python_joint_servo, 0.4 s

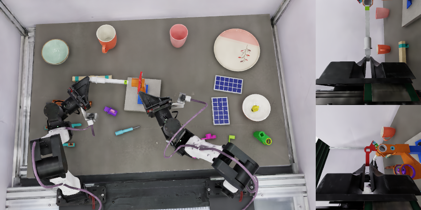R joints 49 96 43 55 28 88, 356 30 226, 93 37 1, 1 0 -100, 13. L joints 10 104 37 71 63 88, 437 246 176, 61 -79 1, 1 0 -100, 13. Camera -14 -11 1441, 26 -1 -97, -5 -100 0
right.servo_j([0.859, 1.682, 0.748, 0.963, 0.483, 1.540])
right.gripper.move(0.013)
left.servo_j([0.178, 1.821, 0.638, 1.245, 1.096, 1.531])
left.gripper.move(0.013)

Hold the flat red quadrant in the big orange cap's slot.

right.servo_j([0.854, 1.730, 0.725, 1.040, 0.479, 1.540])
right.gripper.move(0.000)
left.gripper.move(0.000)
